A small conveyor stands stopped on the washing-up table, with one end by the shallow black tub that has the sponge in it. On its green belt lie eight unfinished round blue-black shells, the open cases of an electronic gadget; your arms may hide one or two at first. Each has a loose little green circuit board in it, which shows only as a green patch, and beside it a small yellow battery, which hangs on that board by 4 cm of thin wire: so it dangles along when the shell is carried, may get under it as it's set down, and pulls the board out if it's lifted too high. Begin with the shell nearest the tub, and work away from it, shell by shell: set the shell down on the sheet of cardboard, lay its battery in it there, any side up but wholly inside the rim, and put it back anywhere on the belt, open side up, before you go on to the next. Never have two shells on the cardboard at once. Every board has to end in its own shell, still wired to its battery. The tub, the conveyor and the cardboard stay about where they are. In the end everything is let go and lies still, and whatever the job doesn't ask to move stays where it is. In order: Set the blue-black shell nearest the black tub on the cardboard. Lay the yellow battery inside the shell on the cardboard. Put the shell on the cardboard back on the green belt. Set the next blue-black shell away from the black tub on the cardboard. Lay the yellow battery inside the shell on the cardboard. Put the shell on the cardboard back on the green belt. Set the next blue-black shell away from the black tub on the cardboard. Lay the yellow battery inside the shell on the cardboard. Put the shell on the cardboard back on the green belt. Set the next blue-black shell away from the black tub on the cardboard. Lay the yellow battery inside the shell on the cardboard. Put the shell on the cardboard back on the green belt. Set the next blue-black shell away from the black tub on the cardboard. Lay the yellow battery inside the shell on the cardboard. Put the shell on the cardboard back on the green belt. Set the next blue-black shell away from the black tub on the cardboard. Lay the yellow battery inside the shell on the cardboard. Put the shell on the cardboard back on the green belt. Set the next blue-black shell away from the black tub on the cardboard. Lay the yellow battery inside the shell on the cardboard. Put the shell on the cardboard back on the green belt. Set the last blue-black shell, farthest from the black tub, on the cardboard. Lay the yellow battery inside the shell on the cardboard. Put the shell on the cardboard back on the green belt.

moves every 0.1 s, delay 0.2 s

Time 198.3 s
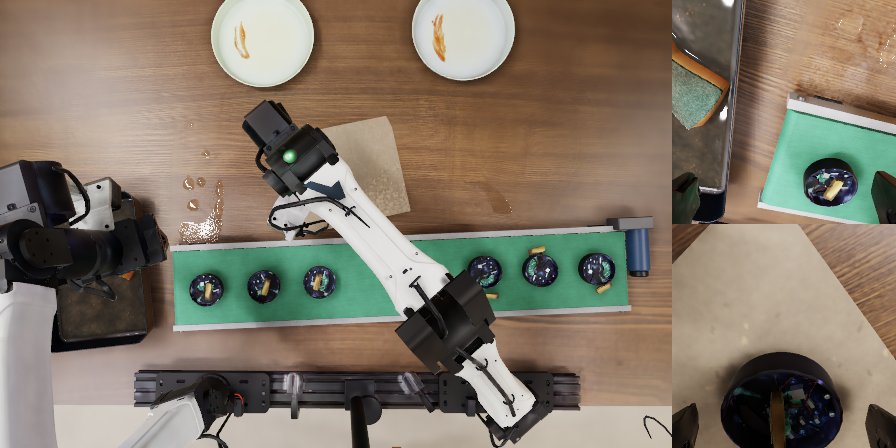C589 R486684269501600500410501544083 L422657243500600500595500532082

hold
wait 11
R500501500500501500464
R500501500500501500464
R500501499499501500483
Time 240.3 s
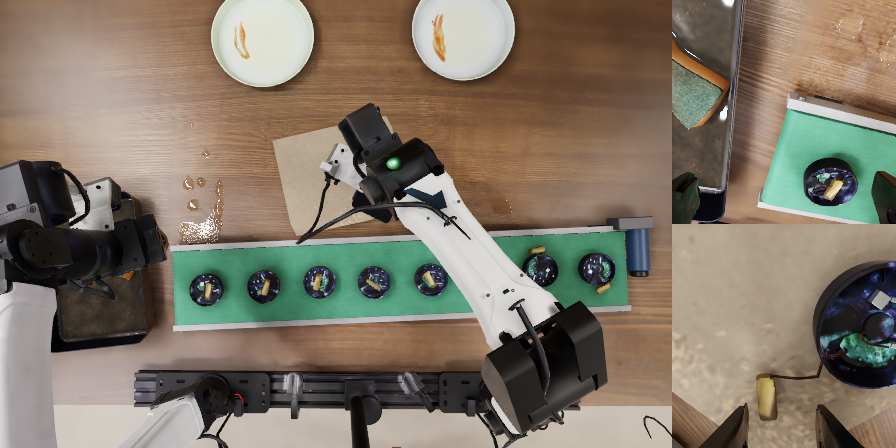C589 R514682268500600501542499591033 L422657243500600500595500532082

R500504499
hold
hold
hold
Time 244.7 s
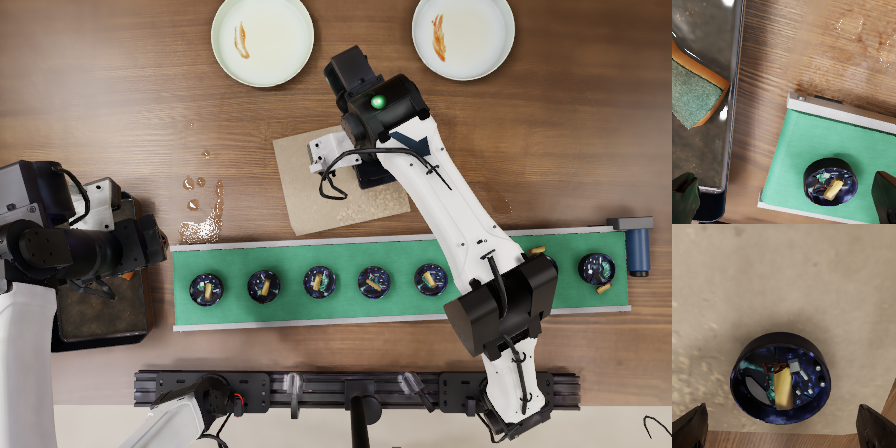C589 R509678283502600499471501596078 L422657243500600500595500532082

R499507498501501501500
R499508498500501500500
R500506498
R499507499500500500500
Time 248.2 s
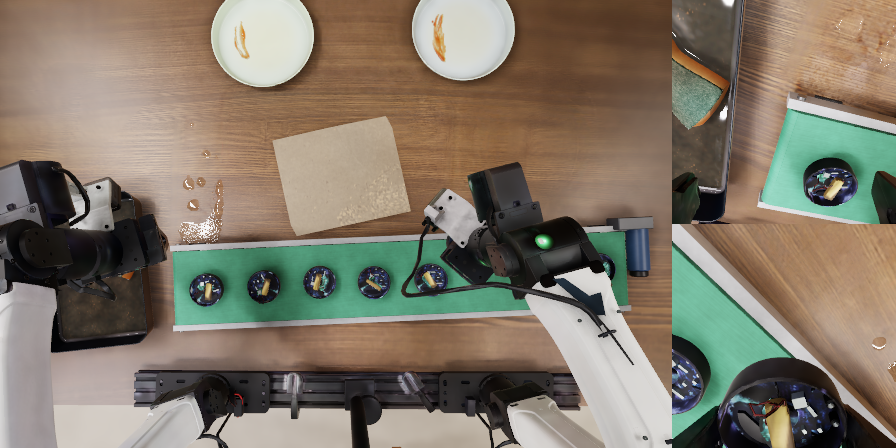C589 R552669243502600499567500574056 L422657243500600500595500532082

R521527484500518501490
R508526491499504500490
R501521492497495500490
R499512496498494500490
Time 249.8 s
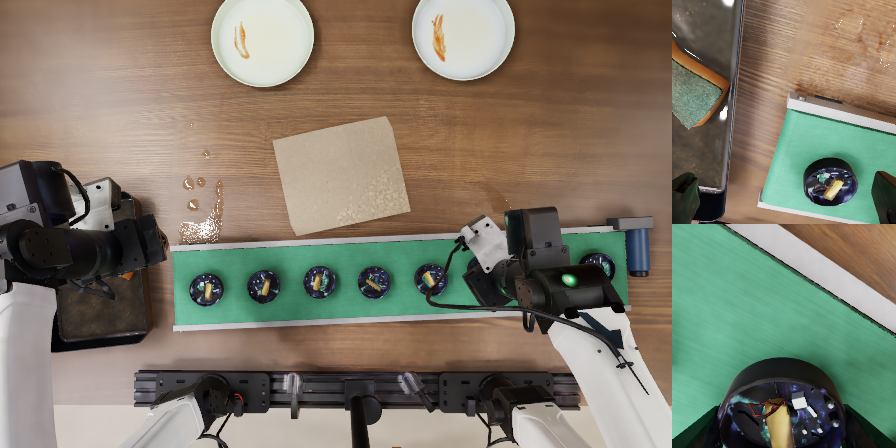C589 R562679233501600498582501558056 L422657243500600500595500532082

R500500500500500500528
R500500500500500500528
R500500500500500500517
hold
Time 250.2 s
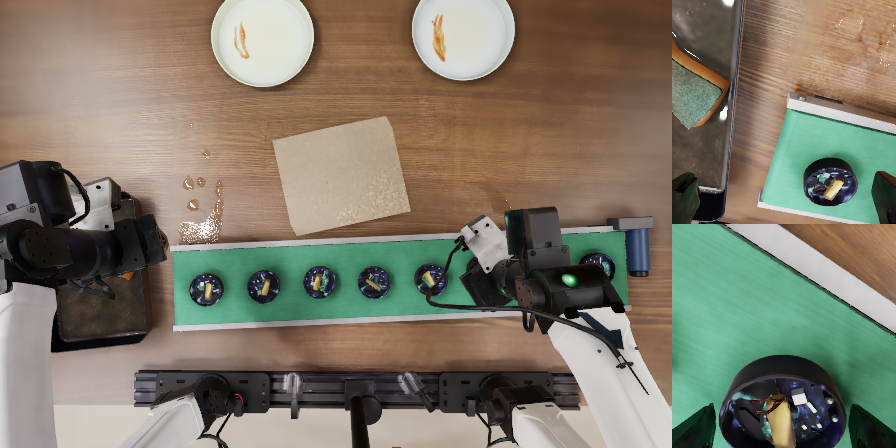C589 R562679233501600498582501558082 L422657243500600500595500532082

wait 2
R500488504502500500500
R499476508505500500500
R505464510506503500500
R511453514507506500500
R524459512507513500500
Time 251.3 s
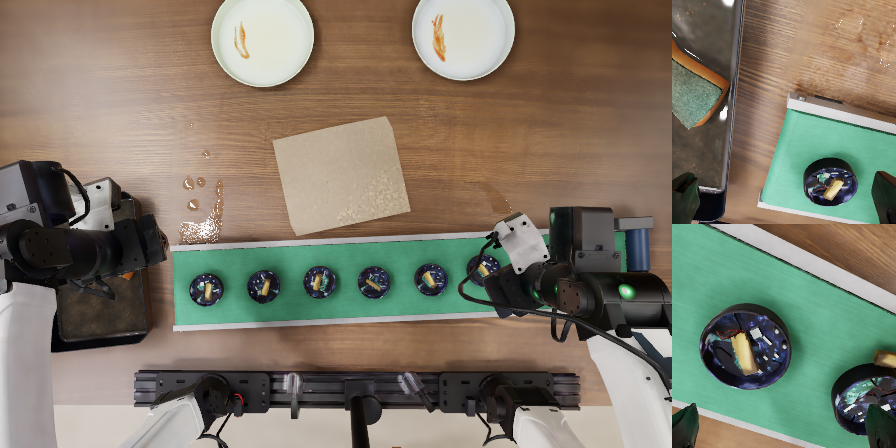C589 R570668233500600498590500544083 L422657243500600500595500532082

R546496507503527499500
R524505503501517499500
R508512501500507499500
R500509499
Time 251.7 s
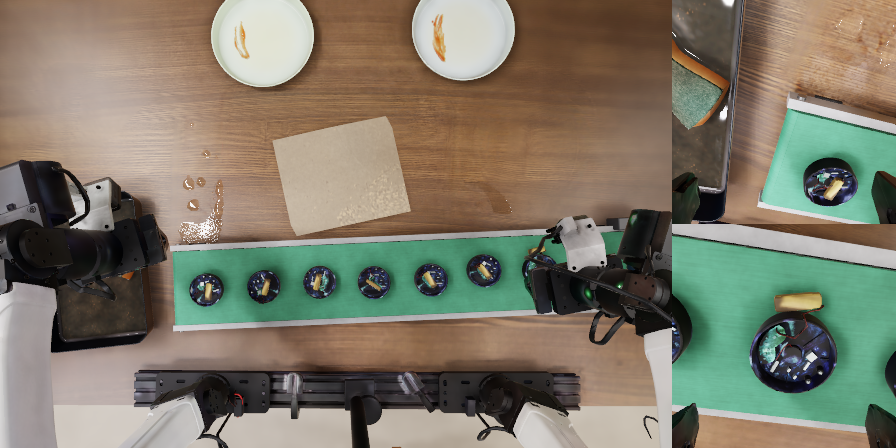C589 R586668233500600498598501519083 L422657243500600500595500532082

R499506495
R500502497
hold
R501500498
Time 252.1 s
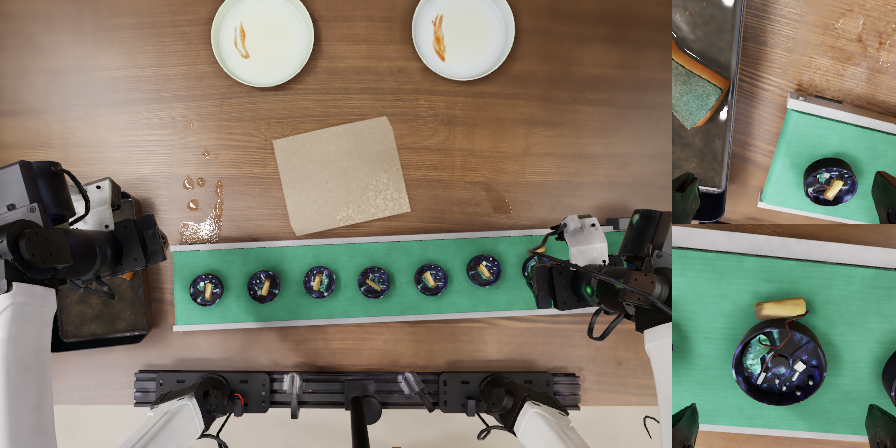C589 R587670233500600498599500516083 L422657243500600500595500532082

hold
hold
R499505502500505500500
R497510505500508500500
R497519505499507500500
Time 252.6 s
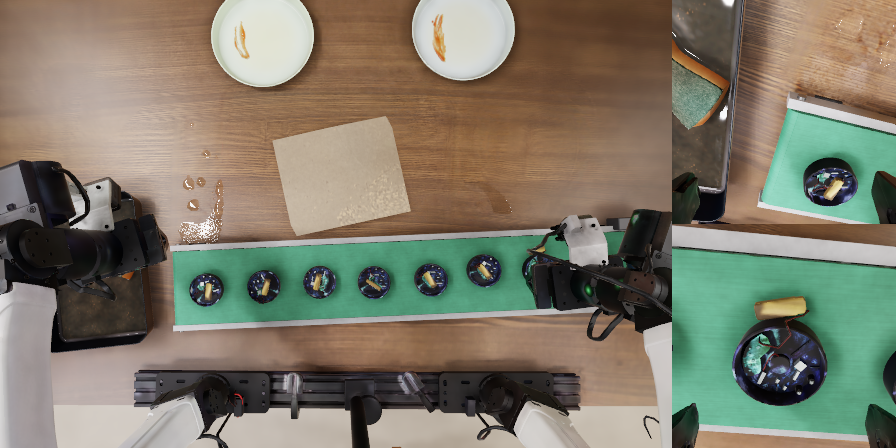C589 R587670233500600498599500515083 L422657243500600500595500532082

R496525502498505500500
R497522499498498500500
R497515498498493500500
R498507500499493500500
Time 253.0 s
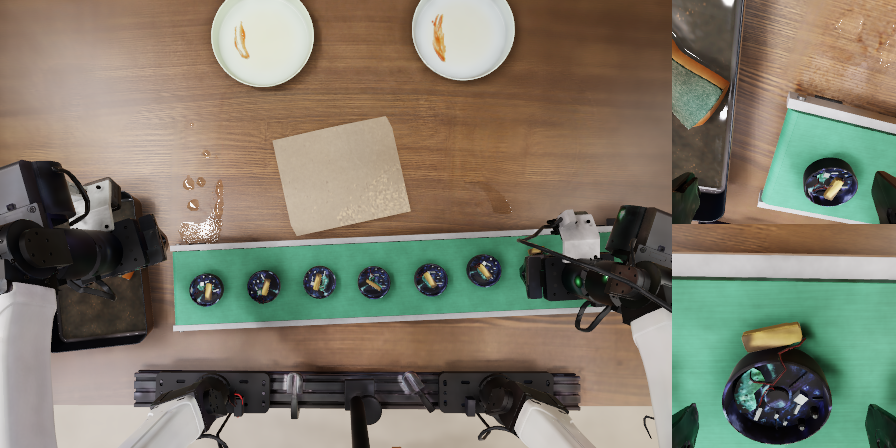C589 R586678234500600498600500508083 L422657243500600500595500532082

R498503500500494500500
R498501500500495500500
R498501500500496500500
R498500501500496500500
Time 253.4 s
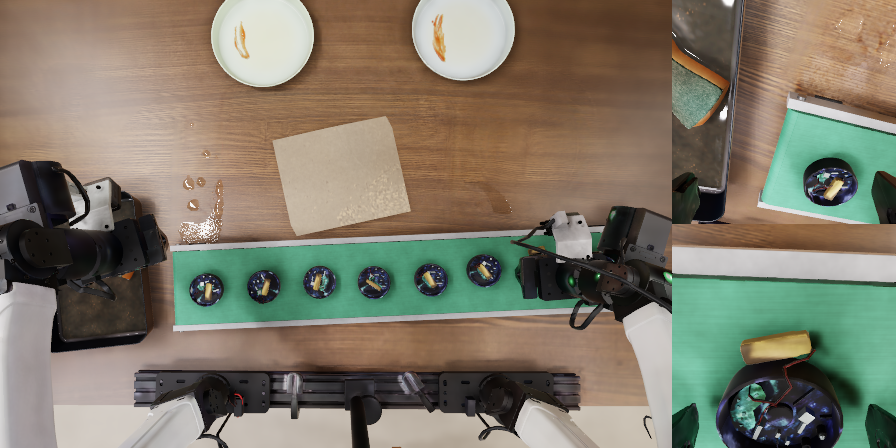C589 R586679234500600498599501511083 L422657243500600500595500532082

R498500501500496500500
hold
hold
hold
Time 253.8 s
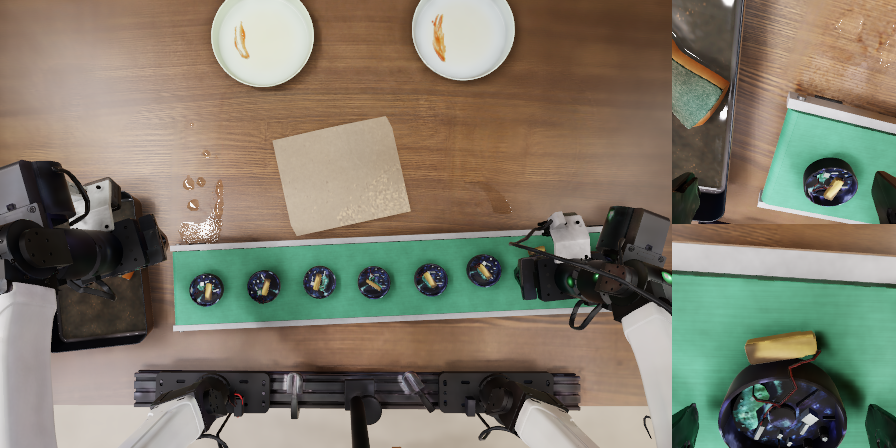C589 R586680234500600498599501514083 L422657243500600500595500532082

R500500501500500500464
R500500501500500500464
R500500501500500500483
R500500500500500500492
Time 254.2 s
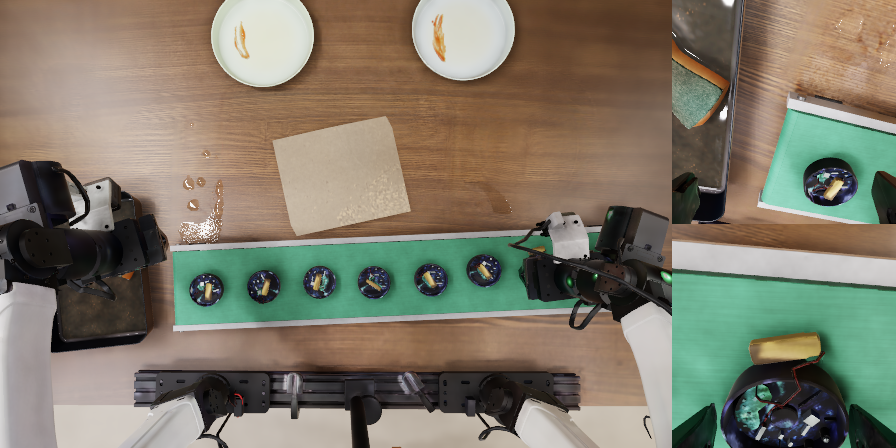C589 R586680234500600498599501515060 L422657243500600500595500532082

R501499501500501500492
R501499501500501500492
R502486505503500499490
R503473509505501498490
R503460511506502498490
R503451513507503498490
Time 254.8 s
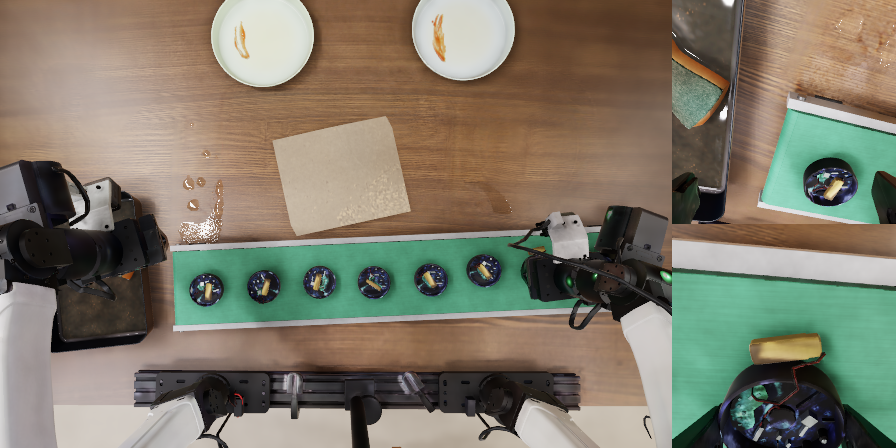C589 R586679234499600497599501515056 L422657243500600500595500532082

R495453515507510498490
R487457517506517499490
R472472523504527499490
R461485528502534500490
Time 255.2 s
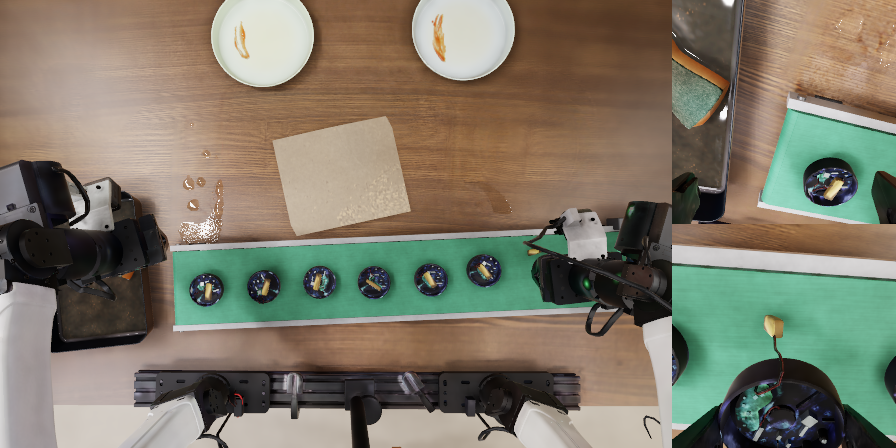C589 R584667235500600498599501513056 L422657243500600500595500532082

R446493536502542501490
R437497541502549502490
R430495542502553501490
R429495540501556501490
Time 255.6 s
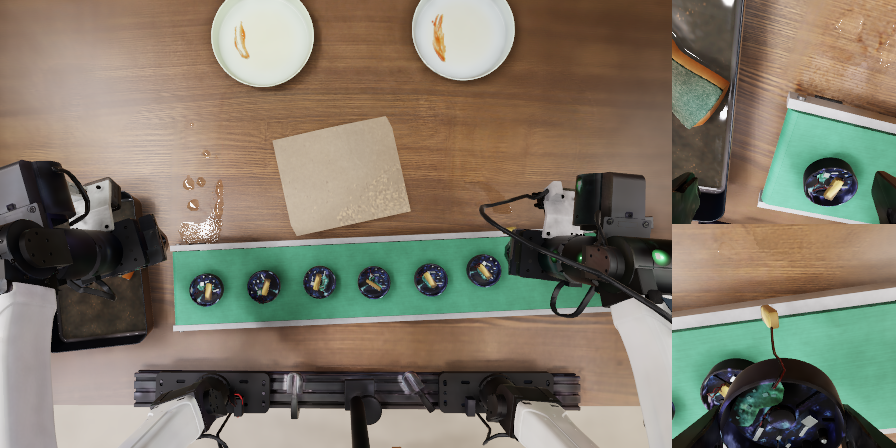C589 R569664244500600498599500489056 L422657243500600500595500532082

R429498541501558501490
R429501541501558501490
R430504541501557501490
R430505540501556501490
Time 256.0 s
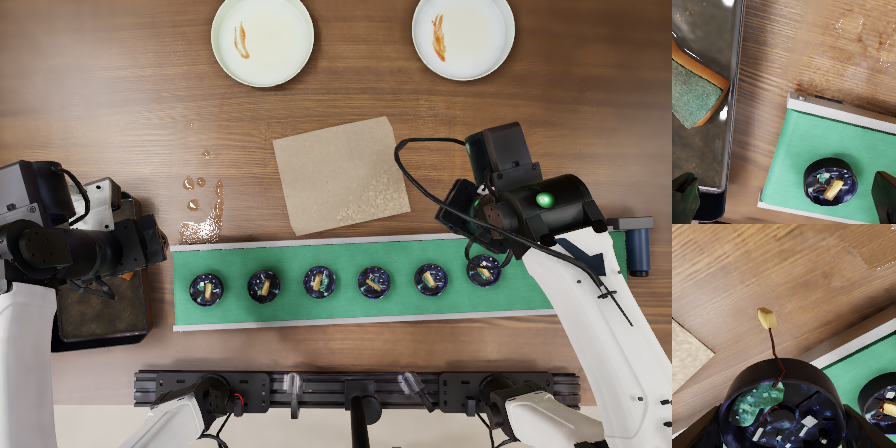C589 R544665257499600498585500447056 L422657243500600500595500532082

R438506532502552501490
R446507525502548501490
R454510515502538501490
R457513511503530502490
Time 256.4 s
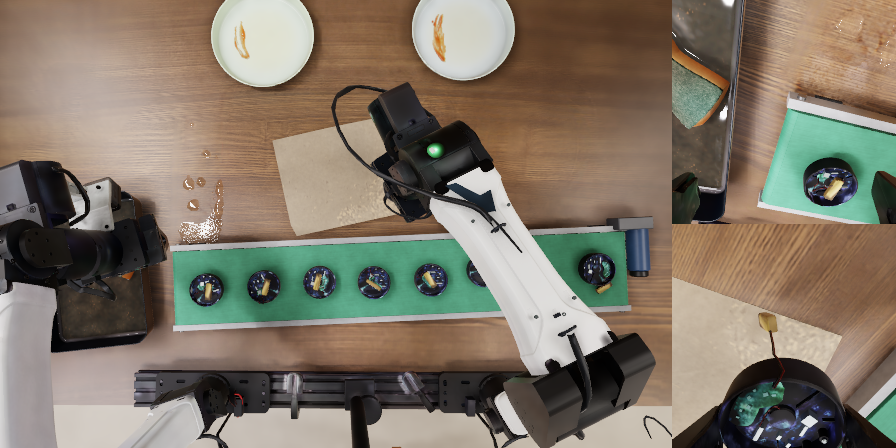C589 R518669270499600499547500412056 L422657243500600500595500532082

R461518500502520501490
R464521493501513500490
R472524489499509499490
R479525489499507499490
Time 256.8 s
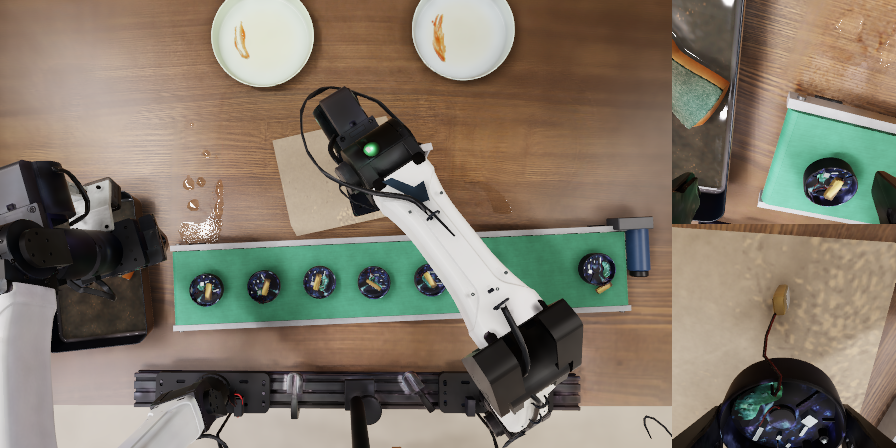C589 R506675269499600499529500404056 L422657243500600500595500532082

R489520494499502499490
R497517495499497498490
R502512497498496498490
R503509497498497498490
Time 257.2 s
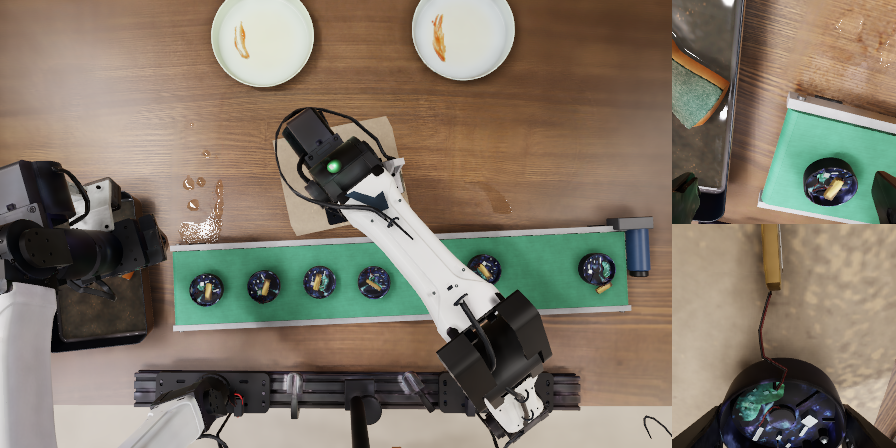C589 R498682267498600500527500404056 L422657243500600500595500532082

R503506498
R503505498
R503505498499500499523
R503505498499500499523
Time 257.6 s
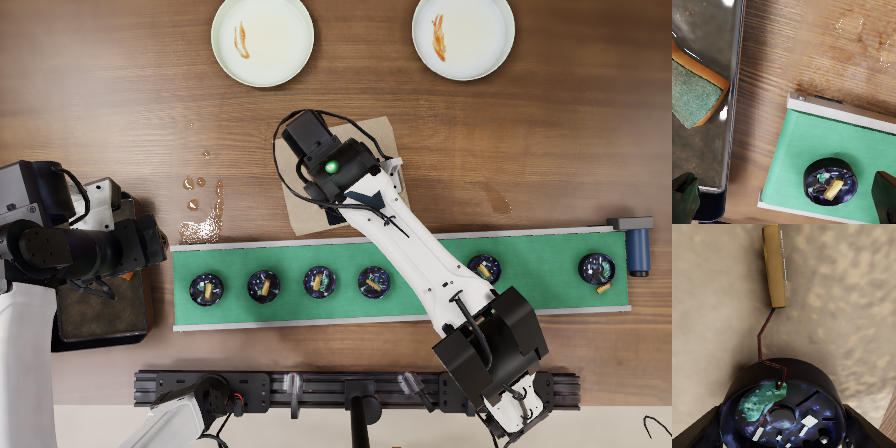C589 R498683266499600499529500404056 L422657243500600500595500532082

R503505498499500499514
R502503499
R502502500
hold
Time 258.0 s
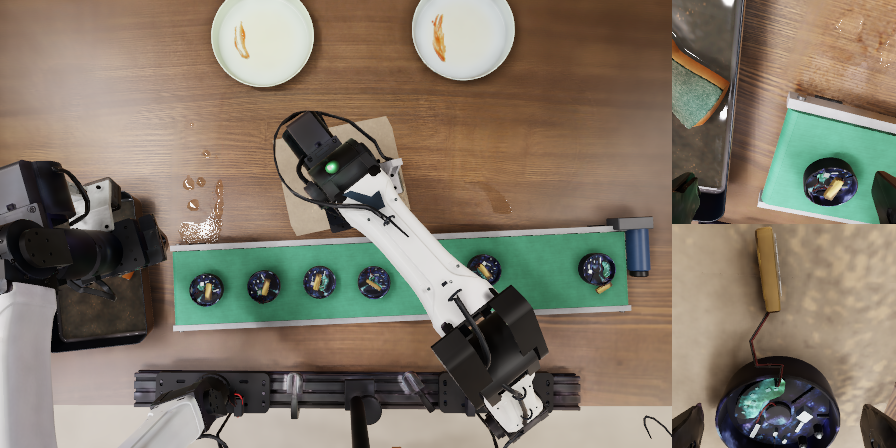C589 R499684266499600498529499404078 L422657243500600500595500532082

R498481504502500501500
R496461507505500503500
R502444514506500505500
R509431521509501506500
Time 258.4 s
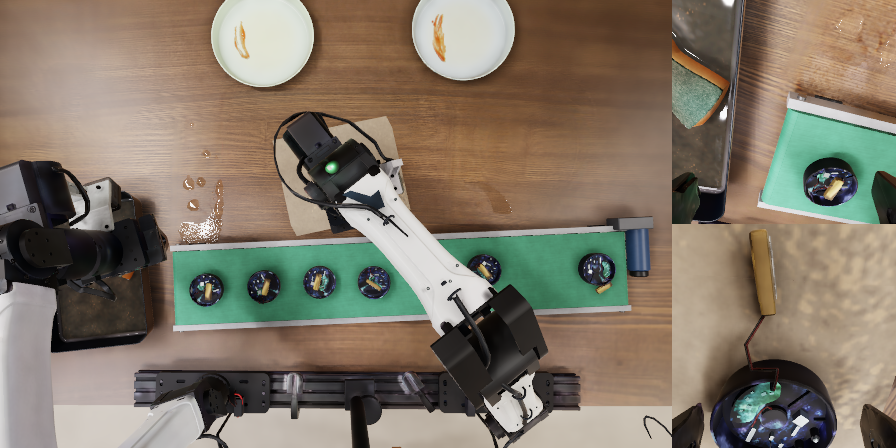C589 R499684265500600497529497404078 L422657243500600500595500532082

R522441521508498505465
R534456523507497504465
R525487515503494502483
R512512505500491499500
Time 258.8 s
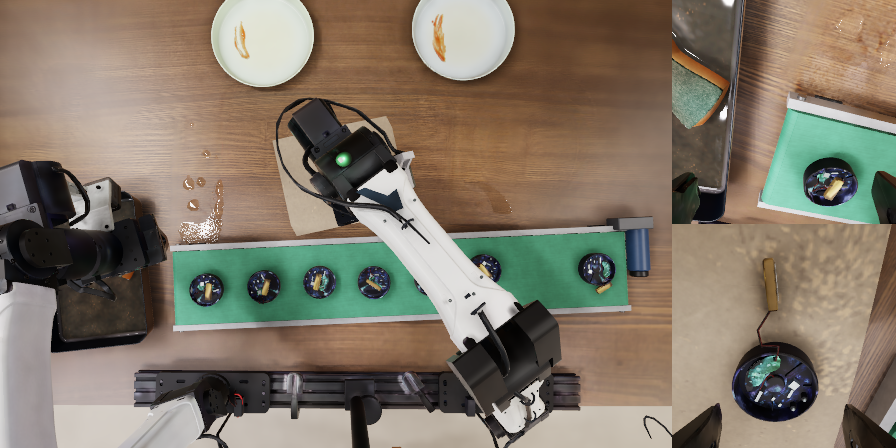C589 R503673267499600498531498405052 L422657243500600500595500532082

R503512499499493499500
R500505500500496499500
hold
hold
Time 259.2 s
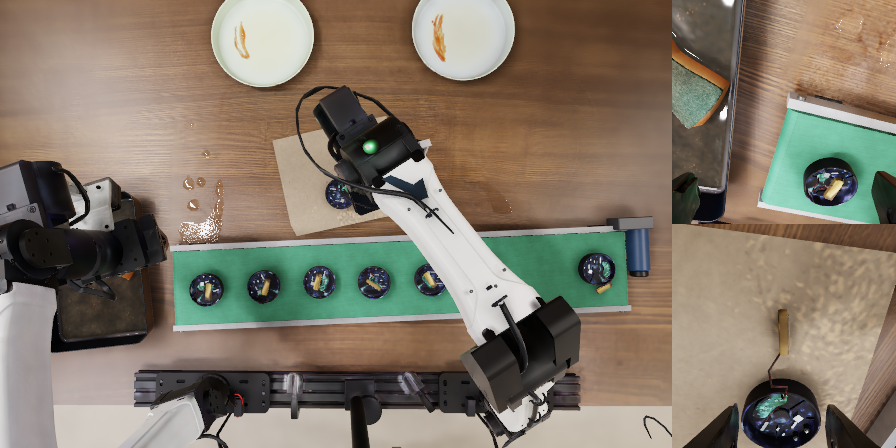C589 R508675270500600498536498407043 L422657243500600500595500532082

hold
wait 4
R511498507502501501490
R522497513503503502490
R525514511501503501495
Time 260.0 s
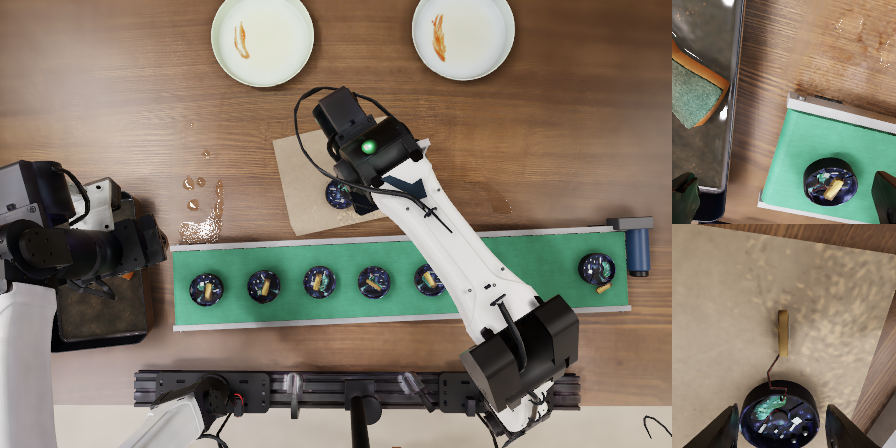C589 R508675270500600498537498407040 L422657243500600500595500532082

R526525511500503500500
R513522504500500500500
R502517497499498500500
R499510496
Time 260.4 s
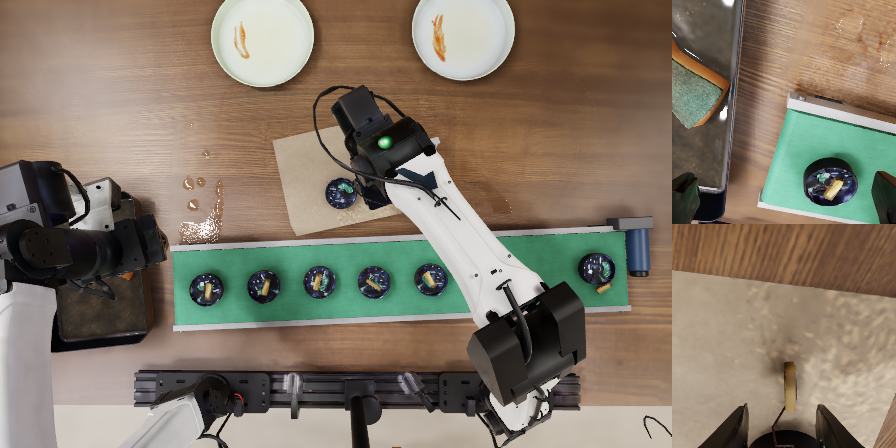C589 R513682272499600499536499407033 L422657243500600500595500532082

R501506498
R501502499
hold
R500502499
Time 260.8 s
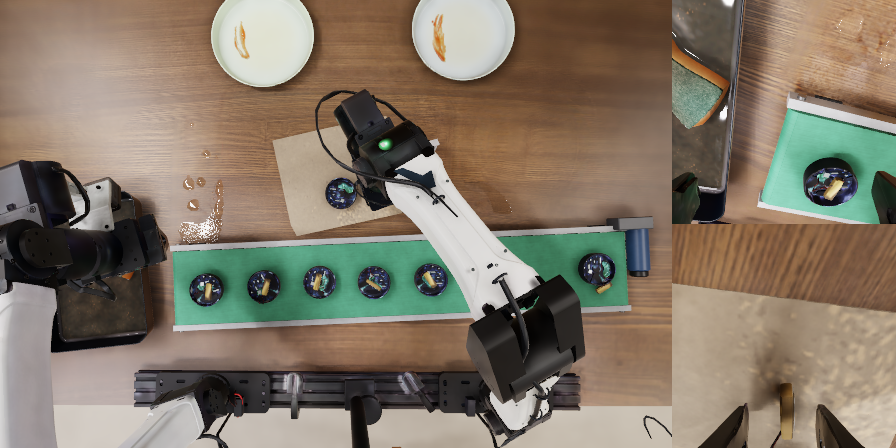C589 R514685272500600498537499407033 L422657243500600500595500532082

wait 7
R500500500500500500472
R500500500500500500472
R500500500500500500490
hold
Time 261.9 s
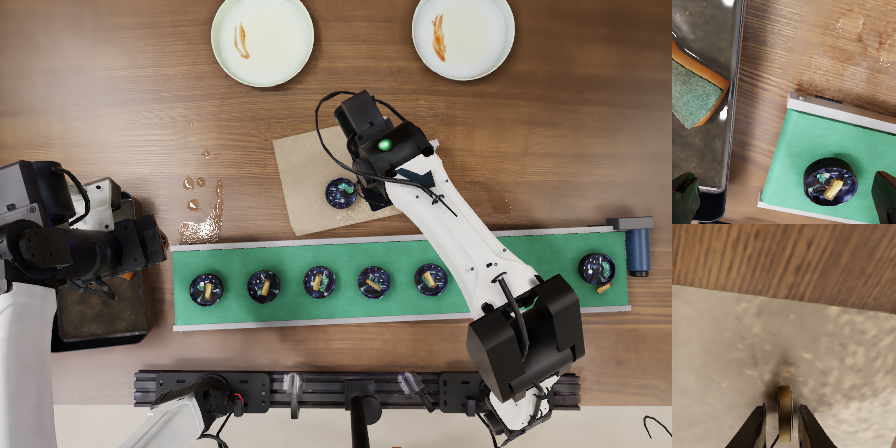C589 R514685272500600498537498407012 L422657243500600500595500532082

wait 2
R498483504502500501500
R496467508505500503500
R494459509507494504500
R491452512509488505500
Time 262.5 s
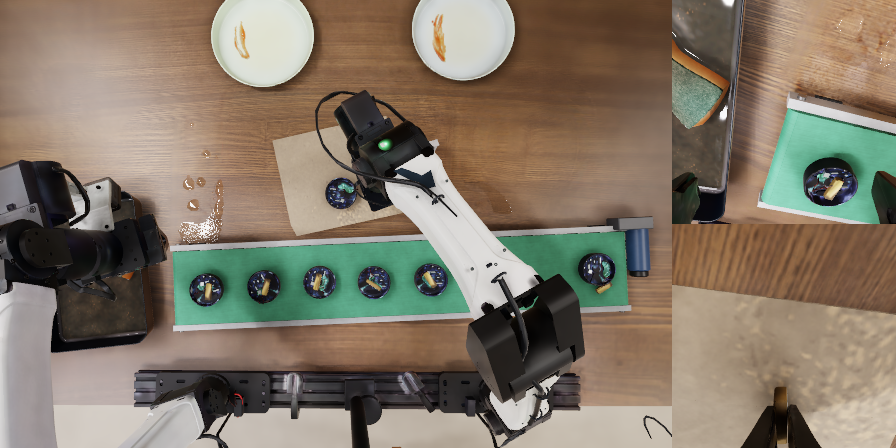C589 R514685271501600497537497407007 L422657243500600500595500532082

R489454510509473505500
R486459510508460504500
R483472505506446503500
R481483501504438501500
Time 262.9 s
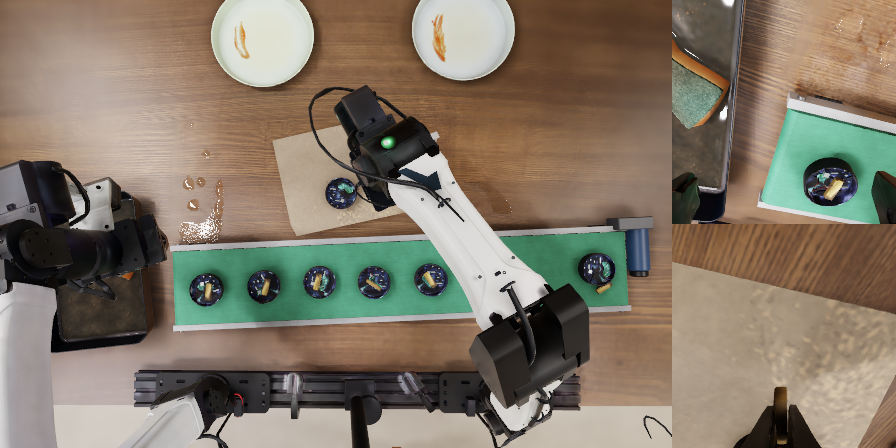C589 R513680272500600498550498413007 L422657243500600500595500532082

R480491499503432501500
R479496498501430500500
R479497498501428500500
R479496498502428500500
